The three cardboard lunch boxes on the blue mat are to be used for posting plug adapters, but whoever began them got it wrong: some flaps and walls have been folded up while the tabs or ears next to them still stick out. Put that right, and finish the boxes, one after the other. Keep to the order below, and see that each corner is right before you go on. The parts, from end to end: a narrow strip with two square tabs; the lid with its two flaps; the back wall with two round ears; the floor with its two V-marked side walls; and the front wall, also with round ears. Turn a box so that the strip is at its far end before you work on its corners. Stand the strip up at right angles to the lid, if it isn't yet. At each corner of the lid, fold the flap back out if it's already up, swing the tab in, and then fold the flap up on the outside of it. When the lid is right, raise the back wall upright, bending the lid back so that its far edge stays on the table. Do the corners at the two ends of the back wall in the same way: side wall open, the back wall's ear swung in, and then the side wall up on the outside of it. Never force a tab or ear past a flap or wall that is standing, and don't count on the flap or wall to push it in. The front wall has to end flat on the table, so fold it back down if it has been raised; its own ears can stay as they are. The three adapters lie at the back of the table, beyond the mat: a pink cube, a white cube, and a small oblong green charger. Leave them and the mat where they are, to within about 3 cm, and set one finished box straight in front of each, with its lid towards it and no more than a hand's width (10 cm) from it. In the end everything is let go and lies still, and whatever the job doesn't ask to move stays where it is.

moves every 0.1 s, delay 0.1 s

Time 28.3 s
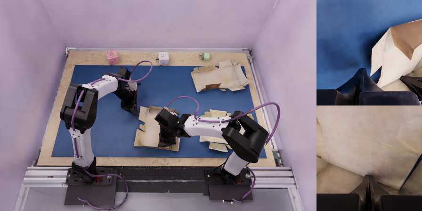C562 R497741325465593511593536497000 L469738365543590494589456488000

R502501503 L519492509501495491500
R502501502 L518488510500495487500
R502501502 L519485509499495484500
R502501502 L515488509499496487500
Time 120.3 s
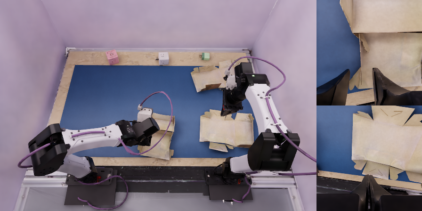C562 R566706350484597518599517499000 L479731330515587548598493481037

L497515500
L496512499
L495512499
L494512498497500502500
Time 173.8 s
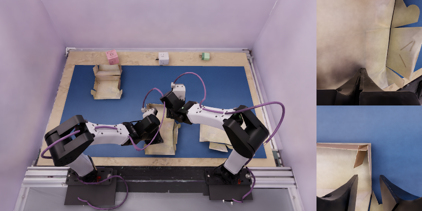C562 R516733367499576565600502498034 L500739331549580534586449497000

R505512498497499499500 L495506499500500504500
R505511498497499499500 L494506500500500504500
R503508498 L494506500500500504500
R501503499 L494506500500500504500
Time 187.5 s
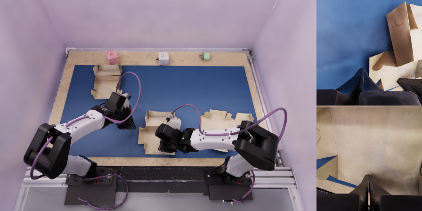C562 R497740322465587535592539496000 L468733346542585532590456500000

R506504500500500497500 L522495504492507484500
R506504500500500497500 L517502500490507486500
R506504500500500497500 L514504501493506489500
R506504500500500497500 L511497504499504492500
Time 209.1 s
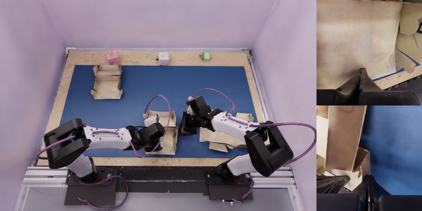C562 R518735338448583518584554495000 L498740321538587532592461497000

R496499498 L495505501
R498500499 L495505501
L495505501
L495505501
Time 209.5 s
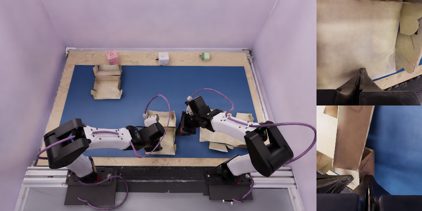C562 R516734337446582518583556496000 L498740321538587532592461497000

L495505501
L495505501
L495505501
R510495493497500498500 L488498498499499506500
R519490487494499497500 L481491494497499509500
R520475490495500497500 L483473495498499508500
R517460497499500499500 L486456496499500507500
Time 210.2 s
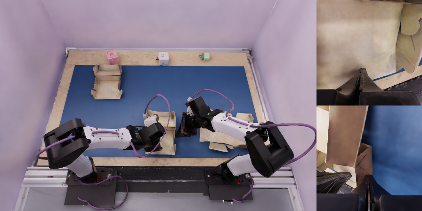C562 R517734336447583516584555495000 L498739321537587532592461498000

R515458504501503497500 L491445497499501504500
R517464503500506494500 L494442498499501502500
R516481495498509483500 L481447497498504507500
R515492490497512474500 L468451497498508512500
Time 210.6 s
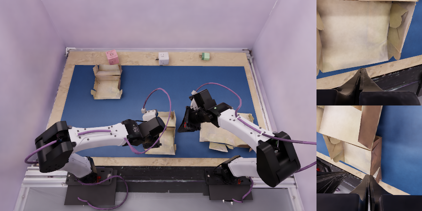C562 R520721338447583518584554493000 L495726321532589531594466499000

R507495487506513465500 L451449507497509514500
R501495487514512460500 L439446516497510513500
R500500487522510462537 L426451521495510511500
R502503490526509466537 L421459520494511510500
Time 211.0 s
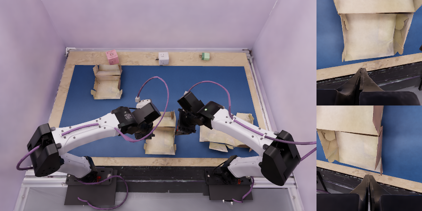C562 R514718331470592524595532495003 L484713328523592531597476499000

R510506495525508474530 L419470518492512508500
R512504500522507480500 L421476517491513506500
R515500509517507487500 L423482519492513502500
R516498512512507491500 L425484521494513500500
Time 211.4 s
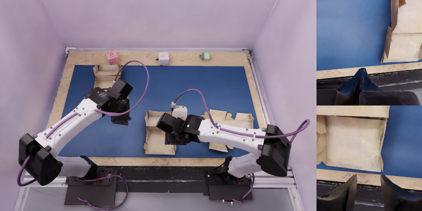C562 R511720324489591540599512501037 L457706340514595526599485502000

R515497513509506493500 L432490520495512497500
R514497510507505494500 L440495519495510496500
R514497509506504494500 L457499513496509495500
R513498507505503494500 L472499509497508494500
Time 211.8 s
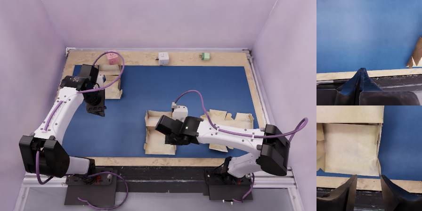C562 R512720326492589545600510498037 L432706350511597521599488506000

R511498506504502495500 L491494504500509494500
R508498505503501496500 L502490501501508494500
R505498503502501498500 L508488500502507494500
R502498502 L508487499502506495500
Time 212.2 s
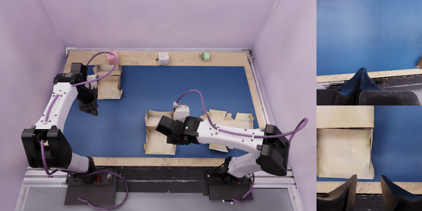C562 R515720327498588548600505496037 L426709351512598517599487504000

R499498501 L507487499502505495500
R498498501 L507487499502504495500
R498499500 L506489499502503495500
L504493498501502497500
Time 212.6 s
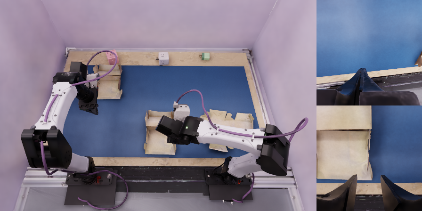C562 R515720328499587549600504496037 L427707352514597518599485501000

L502496497
L501497498
L500497500
L500498500
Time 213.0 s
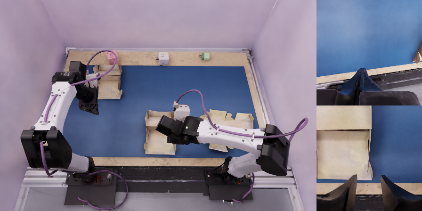C562 R515719328498587549600504496037 L428706351517597517598482499000

hold
hold
hold
hold
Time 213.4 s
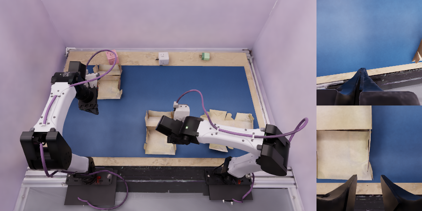C562 R515719328498587549600504496037 L428705351518597518598482499000

R494506504501499503500
R489511507502499505500
R491523509501499503500
R498535508
R505542507498499497500
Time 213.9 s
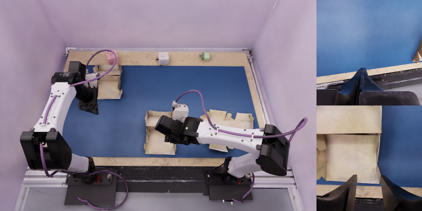C562 R512721330493585551599510496037 L428705351518597518598482499000

R508543506498499496500
R506534503497498496500
R505528502497498497500
R505519500498498497500
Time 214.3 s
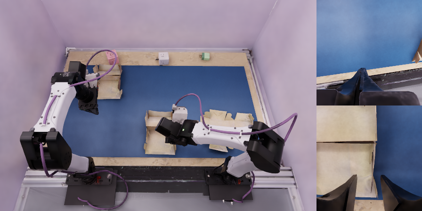C562 R513731332496586551600507495037 L428705351518597518598482499000

R506515498498498497500
R507512497497498497500
R507512497497498497500
R508512496497498496500
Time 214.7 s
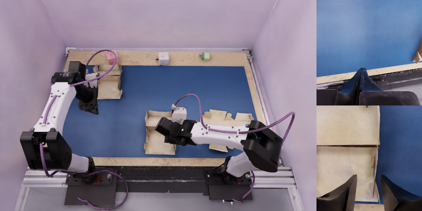C562 R513732332496586551600508495037 L428705351517597519598482499000

R508512496497498496500
R508511496497499496500
R505507497498499498500
R502502499
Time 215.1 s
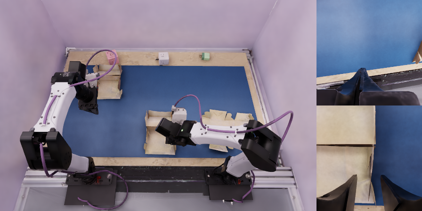C562 R514735332498587549600505496037 L428705351517597519599483499000

hold
hold
hold
R499499500500500501463
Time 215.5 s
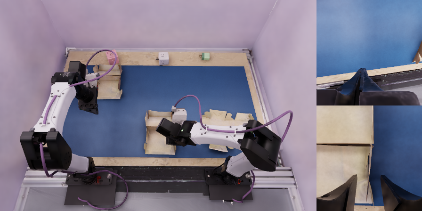C562 R515735331498587549600504497037 L428705351517597519599483499000

R499499500500500501463
R500499500500500500477
hold
hold
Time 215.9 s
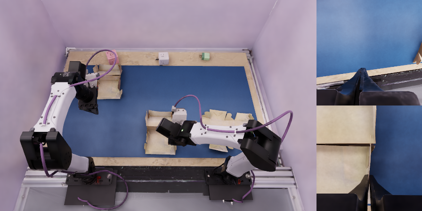C562 R514735331497587549600505497002 L428705351517597519599483499000

hold
R497495516501497501499
R494492533501492502499
R501492553501493502499
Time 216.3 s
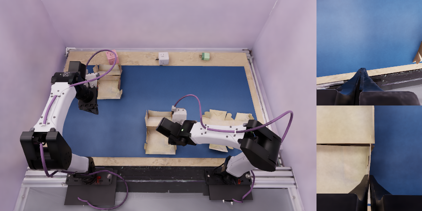C562 R515735333497588548600504498002 L428705351517597519599483499000

R505492567502494502499
R509493572502494502499
R511493572502493503499
R515493570502492503499
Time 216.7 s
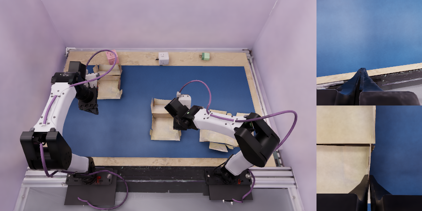C562 R522735351498588547600504496002 L428705351517597519599483499000

R518494569503492502499
R522494568503492502499
R524494567503493502499
R531496562502493502499
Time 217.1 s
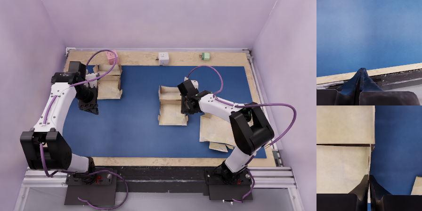C562 R532735371497589546600505497002 L428705351517597519599483499000

R536498557500493501499
R540499553500493501499
R542499551499493501499
R546500546499494501499
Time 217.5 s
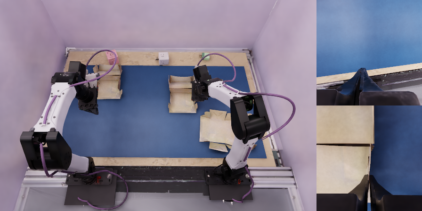C562 R546735388496589546600506498002 L428705351517597519599483499000

R549500543499494500499
R553501539499495500499
R555501537500495501499
R554501533500496501499
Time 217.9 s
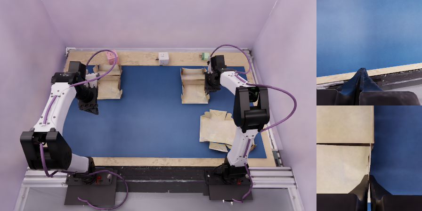C562 R563735401495589545600507499002 L428705351517597519599483499000

R552501530501497501499
R540502524
R529503518501498500499
R512499511
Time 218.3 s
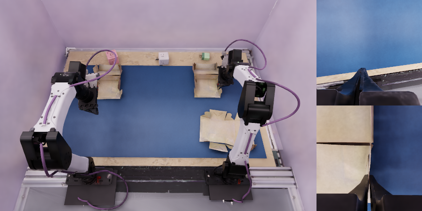C562 R580736409494588546600508498002 L428705351517597519599483499000

R502496508502498499499
R499496507
R499497507
R499497507
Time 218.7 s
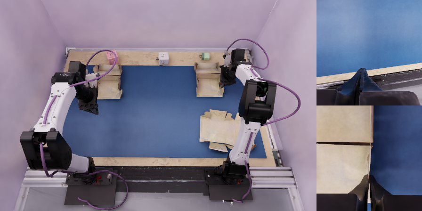C562 R582736410494588546600508499002 L428705351517597519599483499000

R499497507
R499496507
R499497507
R499497507
R499497507
R499497506
R499498504
hold
